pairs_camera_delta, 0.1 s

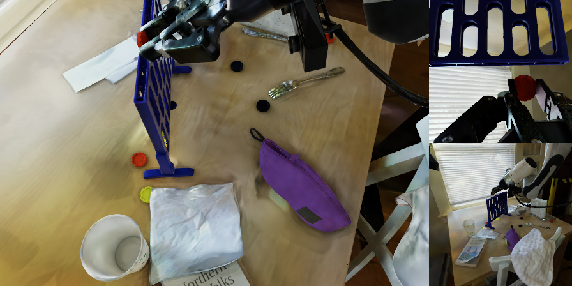R -75 -123 338, -82 28 50, 3 89 -45, 29. Camera 531, 0 -45 -89

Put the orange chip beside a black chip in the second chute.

position x=-10 y=+3 z=+9 rotation rx=+0.3 ry=+0.0 rz=-1.4 grip=-29
